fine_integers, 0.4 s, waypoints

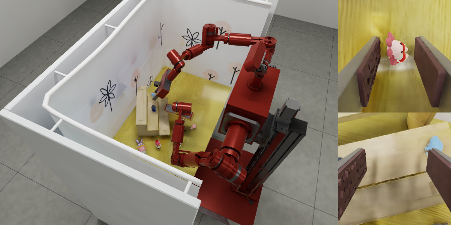R 512 -14 178, 46 11 -88, 24 -97 0, 50. L 339 -33 41, 3 -47 -88, -100 -4 -1, 28. Camera 35 825 1302, 25 -54 -80, -91 -42 0
51245,-1421,17802,-29702,-3700,-7474,5040,33910,-3270,4086,19872,-19158,5098,2844

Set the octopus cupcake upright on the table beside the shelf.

51236,-1428,17790,-29704,-3696,-7471,5018,33828,-2474,5451,19893,-19175,4978,3104
